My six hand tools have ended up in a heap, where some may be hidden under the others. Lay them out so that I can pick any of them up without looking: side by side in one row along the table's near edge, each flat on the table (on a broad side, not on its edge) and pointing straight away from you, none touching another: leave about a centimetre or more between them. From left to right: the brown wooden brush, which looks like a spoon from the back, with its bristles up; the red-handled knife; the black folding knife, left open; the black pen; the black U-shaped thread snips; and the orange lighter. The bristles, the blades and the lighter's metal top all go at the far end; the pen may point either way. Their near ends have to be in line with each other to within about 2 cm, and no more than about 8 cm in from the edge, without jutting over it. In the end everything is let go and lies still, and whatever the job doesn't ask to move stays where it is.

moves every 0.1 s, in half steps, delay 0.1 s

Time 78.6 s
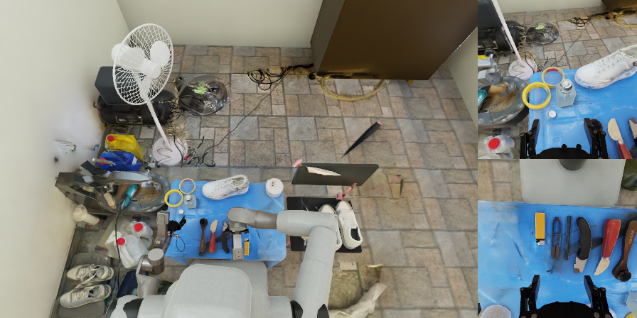C564 R506819312500600500400500500069e576718296 L434805329513558580599499485071e416753196

hold
hold
hold
hold
hold
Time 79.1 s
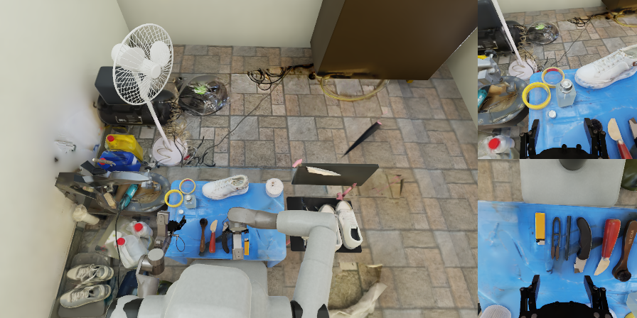C564 R506819311500600500400500500069e576718296 L434805329513558580599499485071e416753196

hold
hold
hold
hold
hold
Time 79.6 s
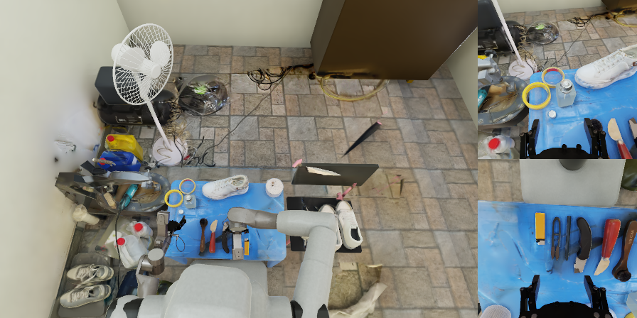C564 R506819311500600500400500500069e576718296 L434805329513558580599499485071e416753196

done
